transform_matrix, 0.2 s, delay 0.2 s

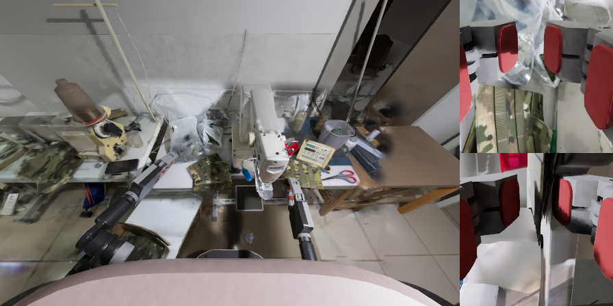R 489 -320 26, 99 -7 -11, -11 0 -99, 31. L 553 277 149, 91 -23 -33, 15 -57 81, 28. Base. Camera 81 -1 749, 64 0 -77, 0 -100 0
right matrix: -0.074 -0.109 0.991 0.489 -0.997 0.002 -0.074 -0.320 0.006 -0.994 -0.109 0.026; gripper: 0.031
left matrix: 0.377 0.148 0.914 0.553 0.788 -0.570 -0.233 0.277 0.487 0.808 -0.331 0.149; gripper: 0.028
base: 0.000 0.000 0.000

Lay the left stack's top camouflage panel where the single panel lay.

right matrix: -0.063 -0.106 0.992 0.462 -0.998 0.003 -0.063 -0.318 0.003 -0.994 -0.105 0.031; gripper: 0.048
left matrix: 0.549 0.172 0.818 0.569 0.616 -0.745 -0.257 0.263 0.565 0.644 -0.515 0.136; gripper: 0.032
